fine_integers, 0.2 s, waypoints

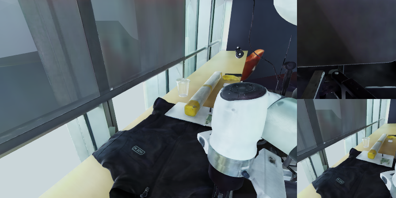R 348 291 -5, 0 2 -100, -1 100 2, 79. Camera 341 578 444, 54 -73 -41, -82 -56 -9
34845,29103,-520,-115,31396,258,7861

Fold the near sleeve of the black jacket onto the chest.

34628,28711,-1320,-56,31467,9,3856
